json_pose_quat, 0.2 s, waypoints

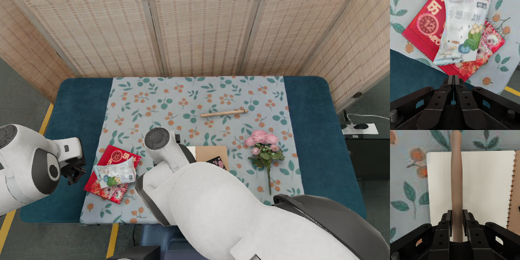R 398 69 57, 1 -2 -100, 4 -100 2, 15. L 366 394 152, 0 0 -100, -93 -37 0, 1. Camera 194 -26 878, 41 0 -91, -3 -100 -1
{"right": {"position": [0.398, 0.069, 0.057], "rotation": [0.009, 1.000, 0.018, 0.007], "gripper": 0.015}, "left": {"position": [0.366, 0.394, 0.152], "rotation": [0.002, 0.827, -0.562, -0.001], "gripper": 0.001}}

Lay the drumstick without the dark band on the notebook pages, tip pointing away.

{"right": {"position": [0.395, 0.072, 0.039], "rotation": [0.000, 1.000, 0.008, 0.002], "gripper": 0.000}, "left": {"rotation": [0.002, 0.827, -0.563, -0.002], "gripper": 0.000}}
